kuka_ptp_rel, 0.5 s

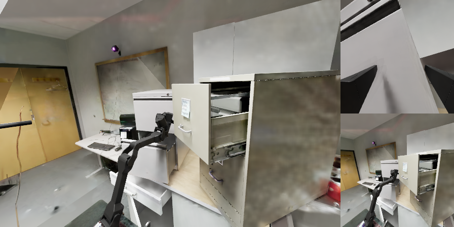R joints -6 115 111 27 -23 30, 593 9 506, 88 31 36, 43 -84 -33, 86. Camera -264 -572 759, 81 55 -23, 55 -83 -5

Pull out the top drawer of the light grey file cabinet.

PTP_REL {A1 0.92, A2 -2.00, A3 -3.08, A4 0.93, A5 0.92, A6 -0.19}
